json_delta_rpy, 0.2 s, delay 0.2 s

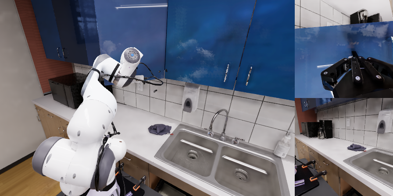R 367 114 664, 65 66 -38, -72 70 -2, 0. Camera -357 -499 880, 78 48 -41, 53 -85 0

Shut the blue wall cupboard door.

{"arm": {"position": {"x": 21.8, "y": 19.2, "z": -0.4}, "rotation": {"roll": 0.0, "pitch": 0.1, "yaw": -3.0}}}
